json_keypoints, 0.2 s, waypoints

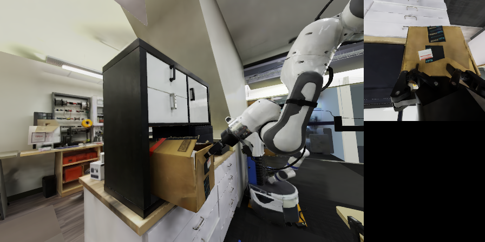R 608 -15 224, 76 3 -65, -4 100 0, 88. Camera 380 524 370, 57 -82 5, -82 -57 -5
{"arm": {"points": [516.3, -19.4, 301.5, 609.9, -69.4, 223.6, 605.6, 38.7, 224.0]}}

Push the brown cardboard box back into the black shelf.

{"arm": {"points": [540.7, -26.9, 305.8, 635.0, -78.3, 229.8, 631.9, 29.9, 229.8]}}
